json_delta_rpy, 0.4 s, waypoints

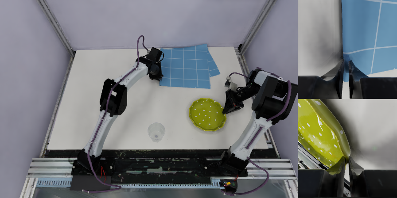R 286 -364 23, -8 59 -81, 9 -80 -59, 8. L 514 -19 21, 46 -29 -84, -4 -95 31, 8. Camera -113 14 860, 50 3 -87, 1 -100 -3

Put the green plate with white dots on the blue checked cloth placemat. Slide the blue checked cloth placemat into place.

{"right": {"position": {"x": 0.1, "y": 0.4, "z": 39.3}, "rotation": {"roll": -0.3, "pitch": 0.1, "yaw": 0.0}, "grip": 0.00}, "left": {"position": {"x": -1.0, "y": 1.0, "z": 14.9}, "rotation": {"roll": 0.3, "pitch": 0.3, "yaw": 0.0}, "grip": 0.00}}
